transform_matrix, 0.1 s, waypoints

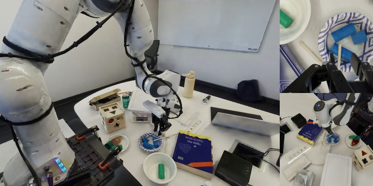R 467 -117 115, -24 5 -97, 21 98 0, 34. Camera -11 -472 650, 63 64 -44, 71 -71 -2
matrix: -0.949 0.211 -0.236 0.467 0.204 0.978 0.053 -0.117 0.242 0.002 -0.970 0.115; gripper: 0.034

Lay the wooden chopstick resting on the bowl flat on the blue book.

matrix: -0.952 0.202 -0.231 0.474 0.196 0.979 0.051 -0.110 0.236 0.003 -0.972 0.096
